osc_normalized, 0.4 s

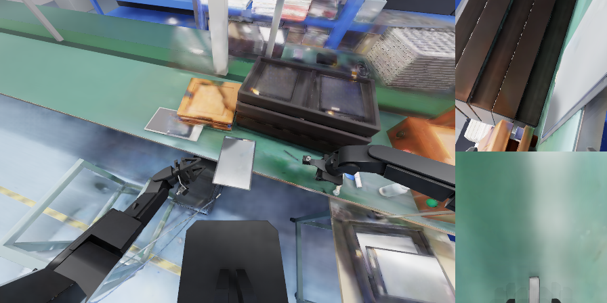R 421 -342 21, 2 1 -100, 93 -37 2, 17. L 473 141 31, 41 -90 12, -24 -23 -94, 51. Base. Camera 217 24 581, 50 1 -87, 0 -100 0

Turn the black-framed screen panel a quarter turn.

[-0.052, 0.033, 0.150, -0.016, -0.049, -0.012, 0.64, -0.115, -0.076, -0.047, 0.161, -0.246, -0.284, -0.04, 0.000, 0.000, 0.000]
